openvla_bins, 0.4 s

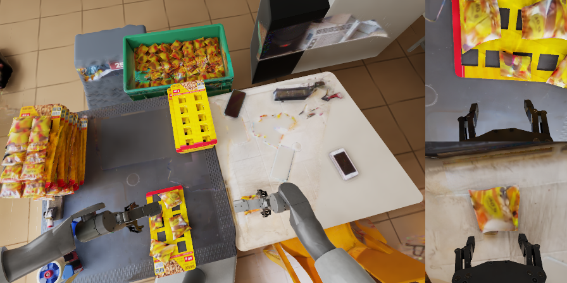R 202 260 832, -6 31 95, -16 -94 30, 69. L -288 292 768, 9 27 96, 35 89 -29, 72. Camera 907, -1 -31 -95

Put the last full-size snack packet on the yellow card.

128 128 128 128 128 128 245 88 113 111 134 139 114 255
